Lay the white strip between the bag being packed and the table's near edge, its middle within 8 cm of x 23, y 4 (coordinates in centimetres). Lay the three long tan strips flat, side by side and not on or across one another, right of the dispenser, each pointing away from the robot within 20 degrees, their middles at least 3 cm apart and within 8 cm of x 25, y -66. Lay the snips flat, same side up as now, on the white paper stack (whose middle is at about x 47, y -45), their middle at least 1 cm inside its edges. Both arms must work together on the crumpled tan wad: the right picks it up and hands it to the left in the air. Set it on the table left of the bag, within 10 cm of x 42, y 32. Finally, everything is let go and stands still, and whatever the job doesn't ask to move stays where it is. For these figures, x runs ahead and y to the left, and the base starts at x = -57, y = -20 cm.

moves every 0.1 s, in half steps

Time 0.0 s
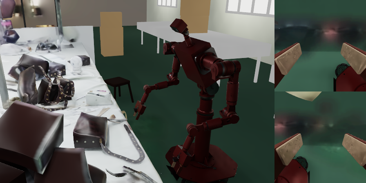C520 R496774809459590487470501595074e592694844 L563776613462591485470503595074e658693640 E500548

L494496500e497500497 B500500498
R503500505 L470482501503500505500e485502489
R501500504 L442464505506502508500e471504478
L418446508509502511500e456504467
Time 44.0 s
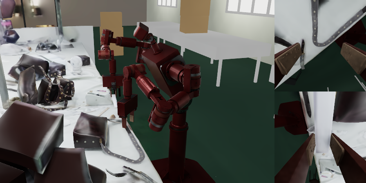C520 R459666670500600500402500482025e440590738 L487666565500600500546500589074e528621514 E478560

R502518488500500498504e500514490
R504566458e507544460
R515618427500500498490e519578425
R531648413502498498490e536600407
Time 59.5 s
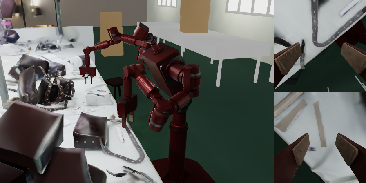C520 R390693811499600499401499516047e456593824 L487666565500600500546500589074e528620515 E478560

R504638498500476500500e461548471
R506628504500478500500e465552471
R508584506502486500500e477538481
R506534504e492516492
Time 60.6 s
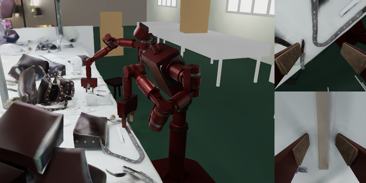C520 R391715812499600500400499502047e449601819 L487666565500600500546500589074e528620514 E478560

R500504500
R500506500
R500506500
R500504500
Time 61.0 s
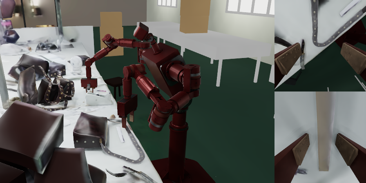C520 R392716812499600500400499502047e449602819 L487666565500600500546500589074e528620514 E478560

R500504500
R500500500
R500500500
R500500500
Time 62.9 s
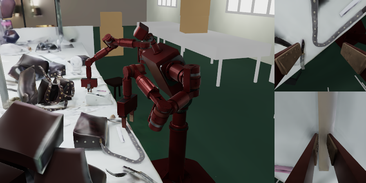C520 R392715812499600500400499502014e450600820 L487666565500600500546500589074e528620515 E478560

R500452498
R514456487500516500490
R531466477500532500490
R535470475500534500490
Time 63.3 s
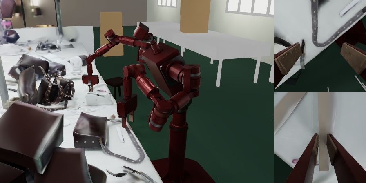C520 R396707808499600500402499519014e453593822 L487666565500600500546500589074e528620515 E478560

R535470475500536500490
R535470475500536500490
R535470475500534500490
R535470475500534500490
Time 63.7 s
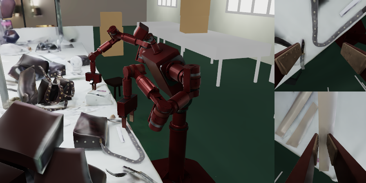C520 R405701803500600500411500546014e458585824 L487666565500600500546500589074e528620515 E478560

R535470475500536500490
R520482487500520500490
R502496498
hold
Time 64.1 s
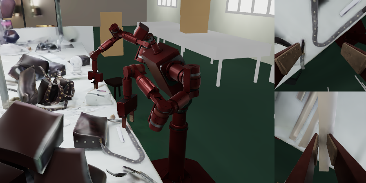C520 R408698800500600499418500557014e460582825 L487666565500600500546500589074e528620514 E478560

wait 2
R500506498500506500490e498502498
R498524498500522500490e490510494
R498542498500540500490e482518489
R500554500500550500490e477524487
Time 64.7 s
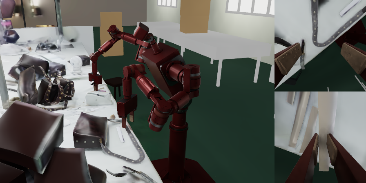C520 R408704800500600499432500574014e457584823 L487666565500600500546500589074e528620514 E478560

R502558500500552500490e477526487
R502550500500544500490e479524487
R502532500500526500490e488516492
R502514500500510500490e494508496
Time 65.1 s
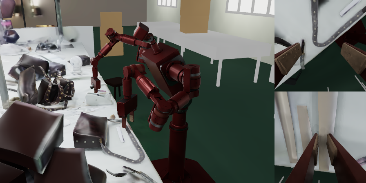C520 R408712800499600499455500589014e454588821 L487666565500600500546500589074e528620514 E478560

hold
hold
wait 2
R500508500
R500514500
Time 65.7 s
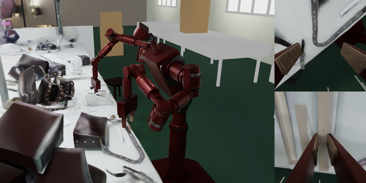C520 R408714800499600500455500589014e453589821 L487666565500600500546500589074e528620514 E478560

R500514500
R500512500
R502506500500498498514
R502502500500498500511
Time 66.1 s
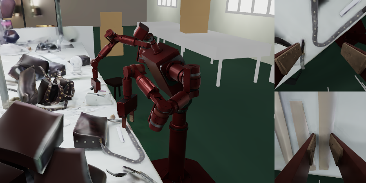C520 R408716800500600499455500589023e453590821 L487666565500600500546500589074e528620514 E478560

hold
hold
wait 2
R500476500
R500450500
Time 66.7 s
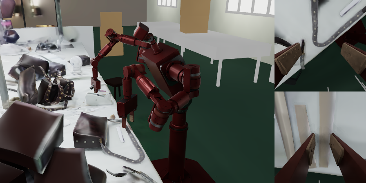C520 R408712800499600499455500589025e454588822 L487666565500600500546500589074e528620514 E478560

R507442528500518500523
R516442555500534500523
R520442563500536500500
R520442563500536500500
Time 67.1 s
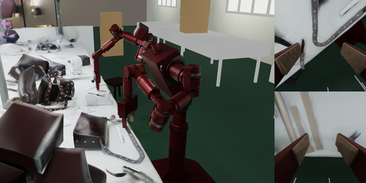C520 R411699811500600500476500597048e463582828 L488666565500600500546500589074e529621514 E478560

R520442565500538500500
R520444563500538502500
R511468534500520502500
R500492508
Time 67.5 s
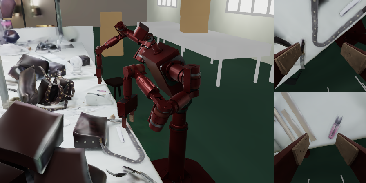C520 R415691822499600500497500600048e473578834 L487666565500600500546500589074e528621514 E478560

hold
hold
hold
R500514504500504502500e500508504
R497546520502516508500e505528514
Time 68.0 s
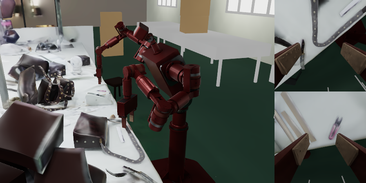C520 R414693822497600500501500600048e474580836 L487666565500600500546500589074e528621515 E478560

R497576538505530514500e511548526
R504590548505536520500e521556531
R506584550503536522500e529552531
R508566544501530520500e529542525
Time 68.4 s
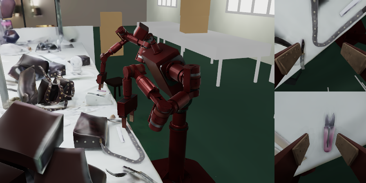C520 R415710832483598506527499596048e478590841 L487666565500600500546500589074e528621514 E478560

R507538530501518514500e521524515
R504514512500508504500e508508506
hold
hold
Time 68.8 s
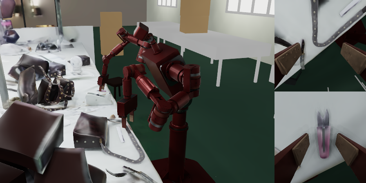C520 R415714835480598506533500595048e480593843 L487666565500600500546500589074e528621515 E478560

hold
hold
R502502502
R502504502
R502504502
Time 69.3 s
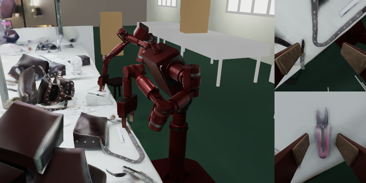C520 R416714835480598507533500594048e480593843 L487666565500600500546500589074e528621515 E478560

R502502502
hold
R500502500
R500504500
R500506500
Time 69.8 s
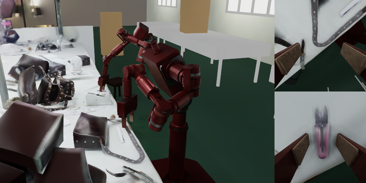C520 R416715835480598507533500594048e480593843 L487666565500600500546500589074e528621515 E478560

R500504500
R500504500
R498504500
R498504500
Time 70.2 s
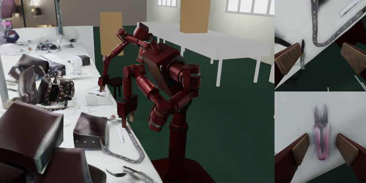C520 R416716835480598507533500594048e479594843 L487666565500600500546500589074e528621515 E478560

R500504500
R500500500
R500500500
hold
R500500500
R500496498
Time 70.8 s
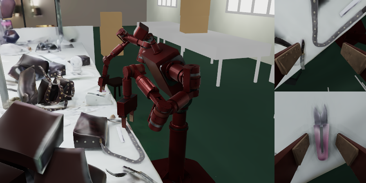C520 R416716835480598506534501594048e480594843 L487666566500600500546500589074e528620515 E478560

hold
R498500500500500500466
R498502500500500500466
R500502498500500500491
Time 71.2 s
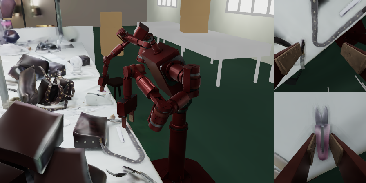C520 R416715836480598507533501594023e481593843 L487666566500600500546500589074e528620515 E478560

R500500498500500500491
R498500500500500500491
R500476500
R500450498
R487442470500488502490
R478442443500474504490
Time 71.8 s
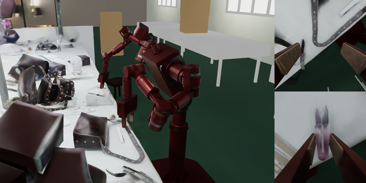C520 R416706832479598506527500596023e485592845 L487666565500600500546500589074e528620515 E478560

R485466463500482504490
R494492492
hold
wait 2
R494496492e492494496
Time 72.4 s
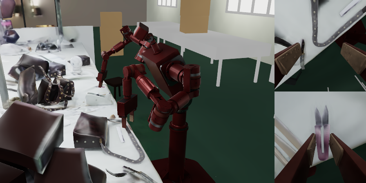C520 R414703828478597504522501598023e484590844 L487666565500600500546500589074e528620515 E478560

R481482471e477482485
R464466445498496502490e461466473
R451452420496492502490e446452458
R446440398496494502490e436440440
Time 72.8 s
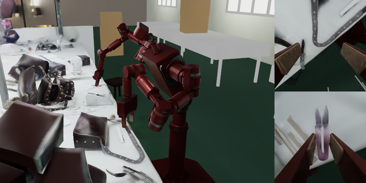C520 R406695815477597502519503598023e476582837 L487666566500600500546500589074e528620515 E478560

R447434382496494502490e431430425
R453430370498492500490e434424408
R465430361500492500490e440422396
R476434359502492500490e451422386
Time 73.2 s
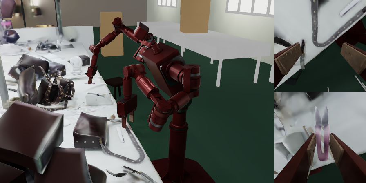C520 R397680786476597499514505599023e463566817 L487666565500600500546500589074e528620515 E478560

R489442362e463428379
R499450370e475434379
R507458384504498500490e488444384
R512466401506498500490e496454394
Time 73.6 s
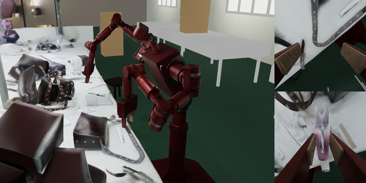C520 R397669759476597500513503599023e458553793 L487666565500600500546500589074e528620514 E478560

R515476421e503464412
R514484443502500502490e506476436
R509490468e505486462
R502496488e501496484
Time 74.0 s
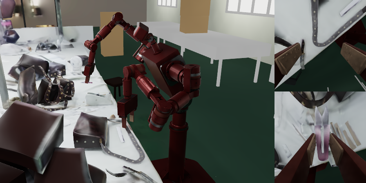C520 R399666748476597502513501599023e458548780 L487666565500600500546500589074e528620514 E478560

hold
hold
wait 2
R494504492502498500490e494506492
R475512473502494502490e477520481
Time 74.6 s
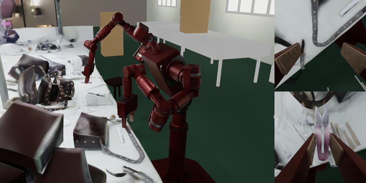C520 R398667747475597502511501599023e457550778 L487666565500600500546500589074e528620514 E478560

R454526448502490502490e457540470
R441540424504488502490e442562458
R434552407502488504490e434582449
R434564399500490504490e436596445
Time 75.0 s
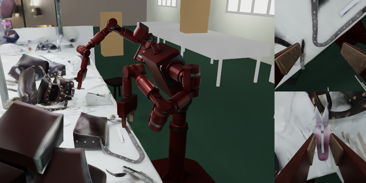C520 R384675730472596502503499600023e445564769 L487666565500600500546500589074e528620515 E478560

R442578400500494500490e440610442
R452588410498500498490e448620444
R465592425498506498490e462618449
R478590447498508496490e474610455
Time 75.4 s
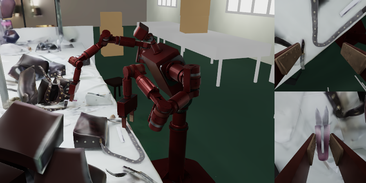C520 R374691713472596501504500600023e436585759 L487666565500600500546500589074e528620514 E478560

R489582466498510494490e485596465
R497566482500510494490e493576474
R502542492502508496490e497546484
R502516498e500518492
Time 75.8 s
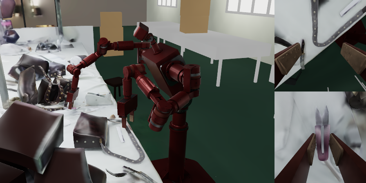C520 R373704708476597502511500599023e433601753 L487666565500600500546500589074e528620514 E478560

R502504500
hold
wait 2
R498512500
R496524502
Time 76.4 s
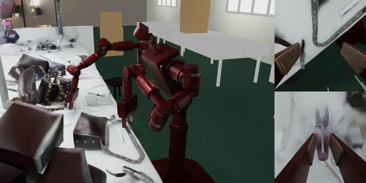C520 R372706708476597502511500599023e433603752 L487666565500600500546500589074e528620514 E478560

R496530502
R496528502
R496528504
R498522502
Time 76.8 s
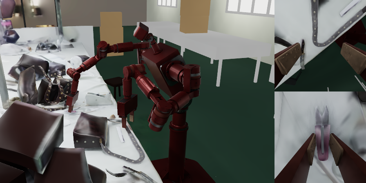C520 R371712709476597503512500599023e433608751 L487666565500600500546500589074e528620514 E478560

R500514500
R500512500
R500508500500498500514
R500502500500498500512
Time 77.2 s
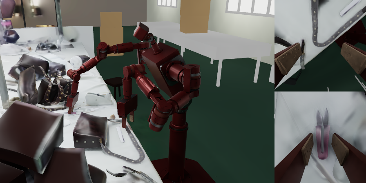C520 R371714709476597502511500599034e433609751 L487666565500600500546500589074e528620514 E478560

hold
hold
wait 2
R500474500
R500450500
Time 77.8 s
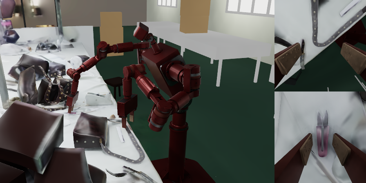C520 R371712708476597502510500599035e433608751 L487666565500600500546500589074e528620514 E478560

R536442491502488496539
R575442481504476492539
R583440479506472494512
R583440479506470494500
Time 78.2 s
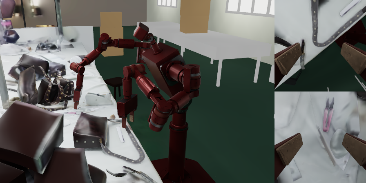C520 R387698704480598501492497600074e434593755 L487666565500600500546500589074e528620514 E478560

R546466488502484496500
R508490498
hold
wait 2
R516504491502494498500e500500494
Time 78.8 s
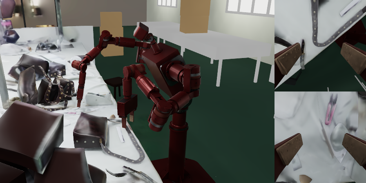C520 R391695703482598501488497599074e435589756 L487666565500600500546500589074e528620514 E478560

R561514468502480494500e503500486
R614522446504462490500e505498476
R654522438505448486500e507496468
R678520443503440484500e509494464
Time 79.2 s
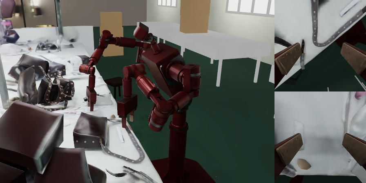C520 R418700692490600500457496590074e436588751 L487666565500600500546500589074e528620514 E478560

R682514457503440484500e511494464
R667508474504444488500e511496466
R632504489502454490500e509496474
R580500497500472494500e505498486
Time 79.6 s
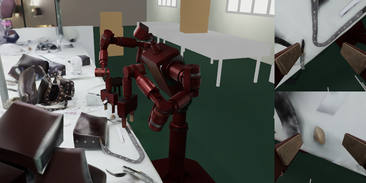C520 R451702687500600500426500568074e438587744 L487666565500600500546500589074e528620514 E478560

R530500499500490498500e502500494
hold
hold
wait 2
R498528500e500514488
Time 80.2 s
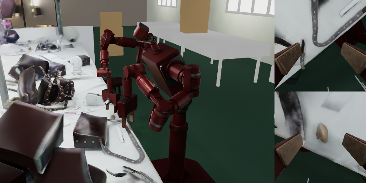C520 R453703687500600499425500566074e439588743 L487666565500600500546500589074e528620514 E478560

R496580498e499542466
R498590498e501548464
R502544498e501526480
R502508500
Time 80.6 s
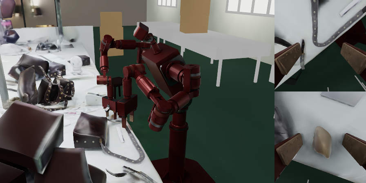C520 R452715687500600500425500566074e439594738 L487666565500600500546500589074e528620514 E478560

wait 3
R500502500
R500504500
R500506500
hold
R500504500
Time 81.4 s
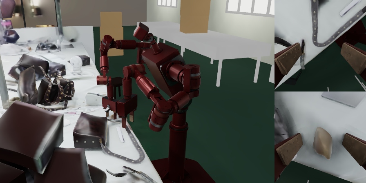C520 R452716687500600500425500566074e439595738 L487666565500600500546500589074e528620514 E478560

R500504500e494516508
R500504500e494518510
R500506500
R502506500
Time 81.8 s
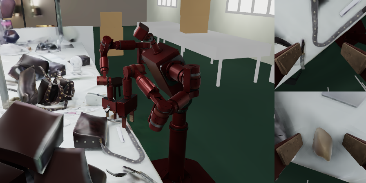C520 R452716687500600500424500565074e438597739 L487666565500600500546500589074e528620514 E478560

R500500500
R500500500
hold
R500500500
R500498500
R500496502
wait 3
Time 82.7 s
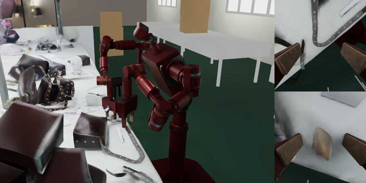C520 R452716687500600499425500566074e438597739 L487666565500600500546500589074e528620514 E478560

R500500500500500500460
R500500500500500500460
R500500500500500500463
R500500500500500500473
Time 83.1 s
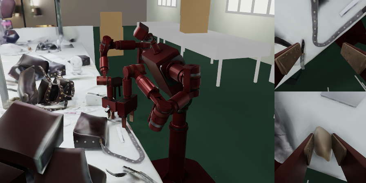C520 R452716687500600499425500566029e438596740 L487666565500600500546500589074e528620514 E478560

R500500500500500500482
R500500500500500500482
R500500500500500500482
R502476500
R500450500
R498442498498514498490
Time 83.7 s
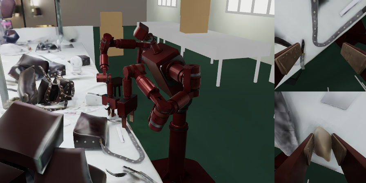C520 R452710687500600499426501568028e438592741 L487666565500600500546500589074e528620514 E478560

R500444498498528496490
R500468500498516498490
R498492500
hold
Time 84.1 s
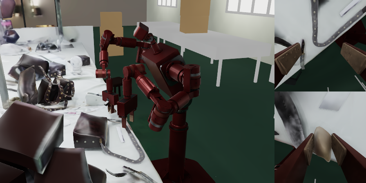C520 R452703687502600498433503574028e438588744 L487666565500600500546500589074e528620514 E478560

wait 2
R498498500500504500490e500500500
R490490500500518498490e498496506
R480480501500536496490e499492514
R472470501502550494490e497488522
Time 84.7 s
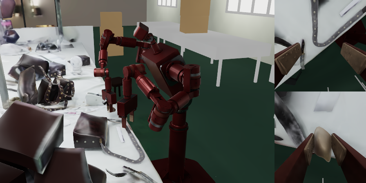C520 R449701687504600498449504586028e438586746 L487666565500600500546500589074e528620514 E478560

R466460501502560492490e497486528
R464452499500570490490e497482534
R462446497498576488490e497480538
R462440497497576486490e499480538
